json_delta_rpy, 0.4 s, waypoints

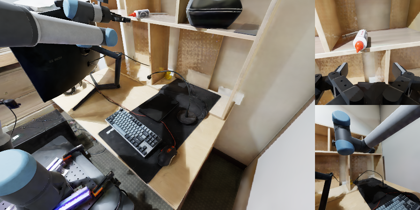R 756 249 499, 96 -14 -24, -17 -98 -7, 85. Camera 114 -456 646, 61 45 -66, 59 -81 0

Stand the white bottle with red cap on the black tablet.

{"arm": {"position": {"x": 25.0, "y": 19.3, "z": 16.3}, "rotation": {"roll": -4.6, "pitch": -1.5, "yaw": 2.9}}}
